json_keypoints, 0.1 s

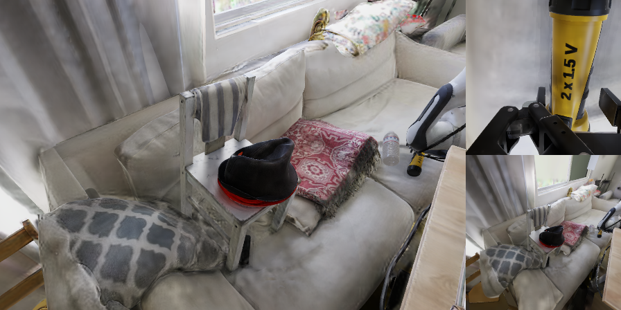R 199 -606 17, 1 -33 -94, 100 7 -1, 61. Camera 263 537 842, 49 -54 -68, -78 -63 -6
{"arm": {"points": [197.0, -566.1, 130.3, 158.3, -609.1, 17.6, 239.2, -603.1, 16.8]}}

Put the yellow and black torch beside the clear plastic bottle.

{"arm": {"points": [209.5, -544.8, 191.5, 170.1, -585.9, 78.4, 250.2, -580.2, 77.0]}}
